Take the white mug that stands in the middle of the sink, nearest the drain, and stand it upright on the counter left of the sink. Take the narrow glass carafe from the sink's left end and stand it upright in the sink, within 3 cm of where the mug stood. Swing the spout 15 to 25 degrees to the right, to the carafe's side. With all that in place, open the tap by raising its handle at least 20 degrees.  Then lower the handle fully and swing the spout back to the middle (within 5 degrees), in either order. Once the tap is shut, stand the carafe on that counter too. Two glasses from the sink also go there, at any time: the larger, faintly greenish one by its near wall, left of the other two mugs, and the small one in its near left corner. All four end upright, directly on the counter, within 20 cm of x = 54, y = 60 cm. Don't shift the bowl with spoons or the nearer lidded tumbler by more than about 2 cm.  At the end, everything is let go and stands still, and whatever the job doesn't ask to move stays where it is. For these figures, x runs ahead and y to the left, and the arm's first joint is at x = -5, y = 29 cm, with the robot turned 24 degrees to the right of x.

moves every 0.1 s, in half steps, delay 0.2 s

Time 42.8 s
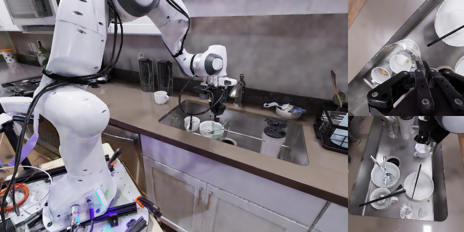C529 R552609441506598479472522594007e464484391

R388424533501490502493
R397434521501492502493
R399450517501492502493
R399460517501492502493
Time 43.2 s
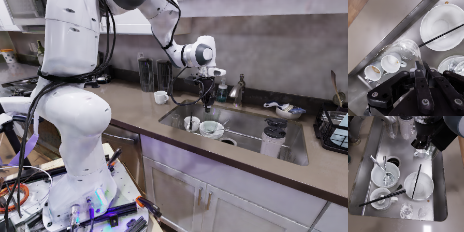C529 R539599451508598480467521592007e458480388

R399468517501492502493
R398474518500492500493
R396476519500492500493
R398478518498492501493
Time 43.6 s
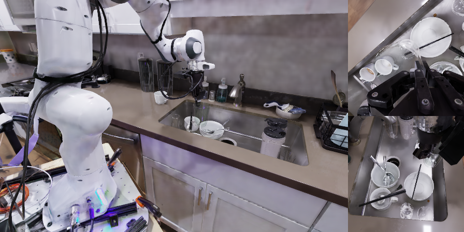C529 R527595457509598481464520591007e453477385

R398478518498492501493
R399478520500492500493
R403480519500494500493
R402480517500494500493
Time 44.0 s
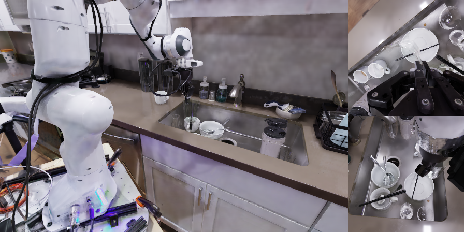C529 R514593463510598482460521589007e449475384

R400480518500492500493
R404482516500492500493
R402482517498492501493
R404484516498492501493
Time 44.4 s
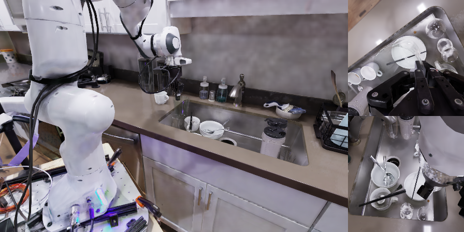C529 R501591469511598483457520588007e445474383

R406484517498492501493
R406486517500492500493
R406488520500492500493
R408488519500494500493
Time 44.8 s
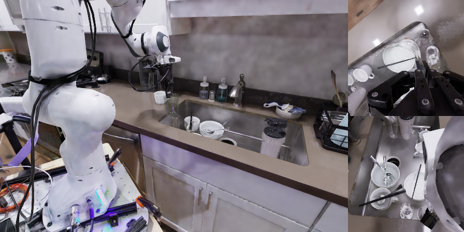C529 R488591475512598484453520586007e442473384

R408488519497494499493
R406490520497492499493
R411490521497492499493
R412492525499492498493
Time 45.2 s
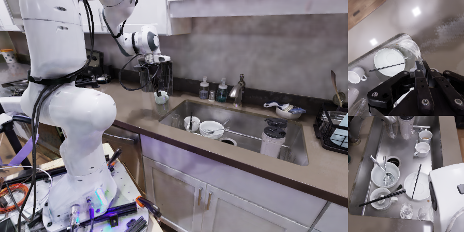C529 R474590480512598485450519584007e440473384

R412494530497492499493
R415496530497494499493
R414504533497494499493
R421510532497494499493
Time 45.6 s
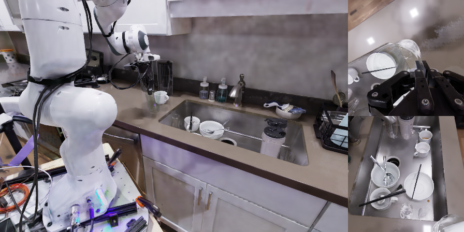C529 R461589485513598486446519582007e437474386

R428512529497494499493
R447510522497494499493
R470520512
R486526504
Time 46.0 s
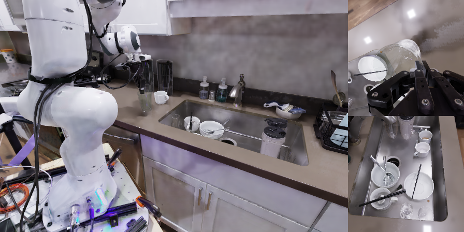C529 R449591490514598487444519581007e436475389

R496532500
R496530500
R495528503
R495520503
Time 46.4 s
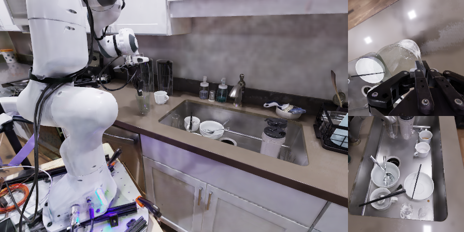C529 R448595490514598486443520580007e436476391

R495518503
R497518502
R497520502
R496518500
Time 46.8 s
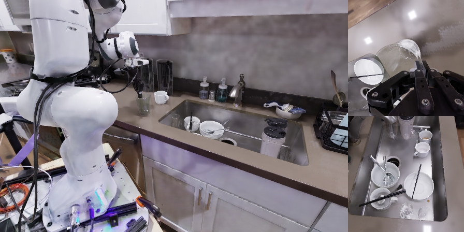C529 R448598490514598485443520580007e436477393

R496514500
R496508498
R496504498
hold
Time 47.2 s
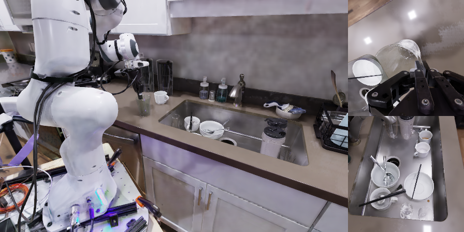C529 R448600491514598485443520580007e436478394

hold
R496502498
R498502497
R497500495
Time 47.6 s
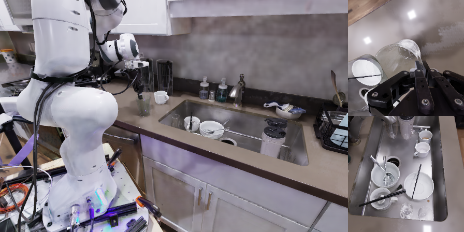C529 R448600491514598486443520580007e436478394

R497500495
R498498497
R498498497
R498498497
R500498496
R500498496500500500529
R500498496498500501529
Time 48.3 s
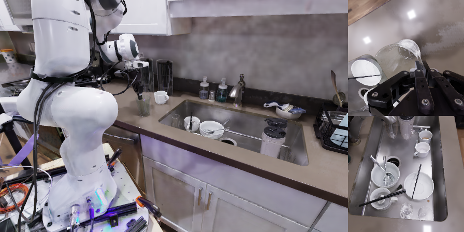C529 R447600491514598486443520580007e436478394

R499498498498500501527
R499500498498500501518
R501502497498500501509
R501504497
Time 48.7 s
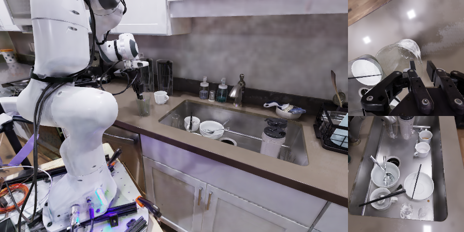C529 R447599491514598486443519580035e436477394

hold
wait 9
R496476505
R492452510
R501430513500490504500
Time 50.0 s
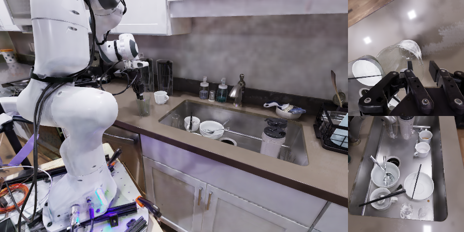C529 R447600490515598486443520580035e436477393

R511414514503480508500
R529430508503466512500
R546452502504456514500
R557472497505450516507
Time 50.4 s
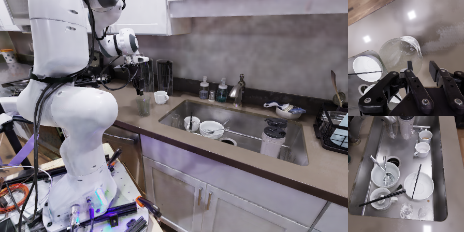C529 R449591492513598487437518576035e436476391

R561486495505446516506
R559492496510444515507
R558494498512444516500
R557492497514444515505
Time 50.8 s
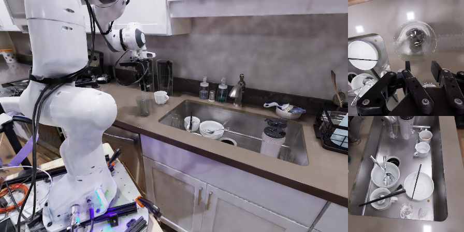C529 R458587492508599490419513558042e438475388

R559490496515444512500
R562494496516444511505
R562498496516444511500
R562508494518444510507
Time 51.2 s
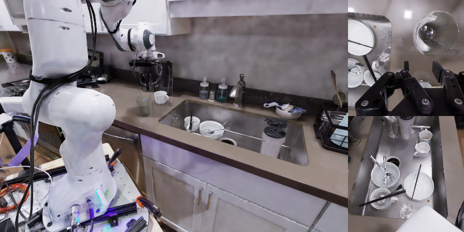C529 R468587492502600496406504534046e441474386

R565516494517444508500
R567526493519444507507
R568534492518444505505
R569542494519444504508
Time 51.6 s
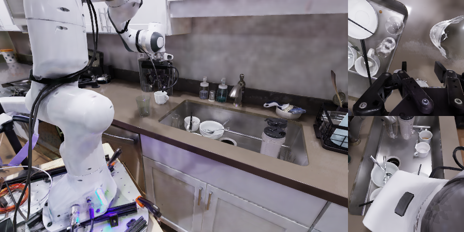C529 R477589490497600502400496508055e444474385

R572548497519446504505
R573552499521446503508
R574552500521446503505
R574552500523446502508
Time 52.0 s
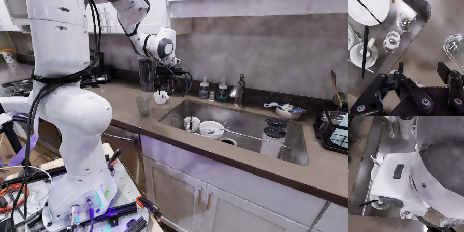C529 R487595488491599508402493481065e448475386

R572550502522446500505
R552536507518460498500
R542538514516468499500
R533536522515472498500
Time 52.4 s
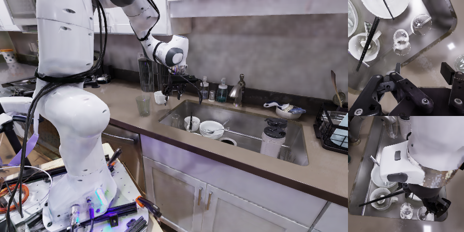C529 R497602484486598513410493456073e453478388

R529536524515474498500
R530536521513478499500
R526528522511484498500
R521524522511490498505
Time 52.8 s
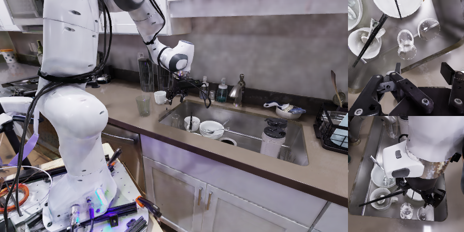C529 R501607484484597515417495445073e457480389

R515520524508494497505
R511520524508496497500
R508520523508496497500
R508522523508496497500
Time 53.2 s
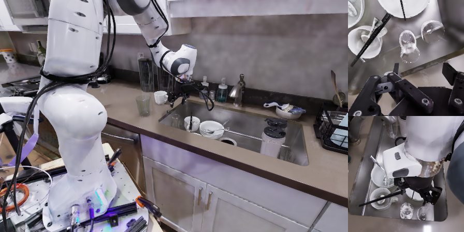C529 R502610485483597516419495442078e459482391

R508520521507498496500
R510514520505498497500
R512508519505498497500
R512504519505498497500
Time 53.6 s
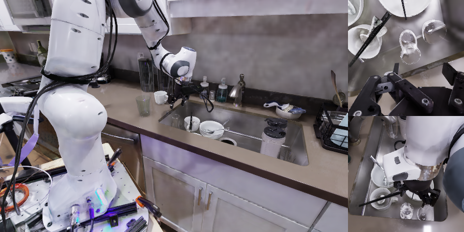C529 R501613486483597516419495441078e460483392

R511502517507498496500
R510502515505498497500
R509502513
R505502508
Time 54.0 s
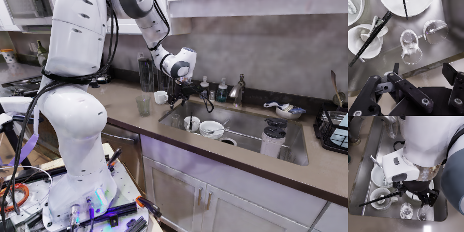C529 R502613487483597517419497441078e461483393

R505502504
hold
hold
hold
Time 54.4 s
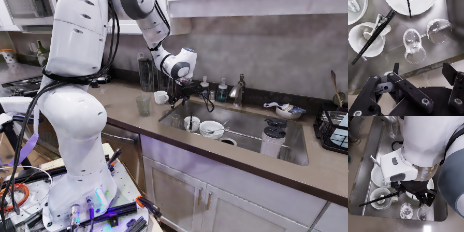C529 R503614488484597518420498441078e461484393

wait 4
R495522503
R493544507
R490570511
R489582512
R490578514
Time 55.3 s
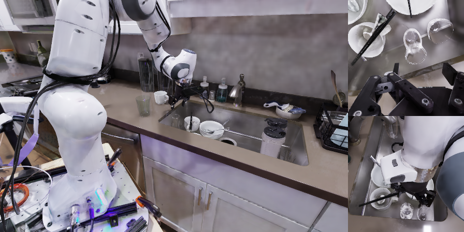C529 R502617488484597519420498441078e463486395

R491566515
R494552516
R494540516
R494532513
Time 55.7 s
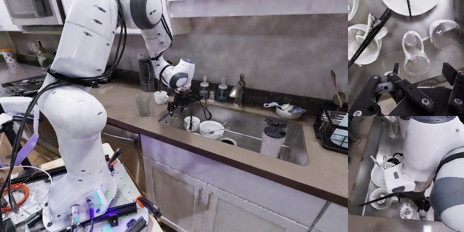C529 R501628489483597518419497441078e466490399

R496526512
R495524510
R495522510
R495522510
